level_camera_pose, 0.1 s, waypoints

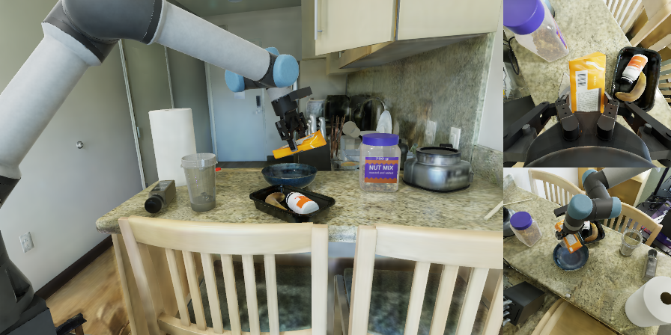R 141 174 894, 31 94 -13, -60 9 -79, 64. Camera 331, -2 26 97, 100 6 0
R535543474531594487440509421064

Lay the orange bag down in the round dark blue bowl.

R534550480531594488439510421064
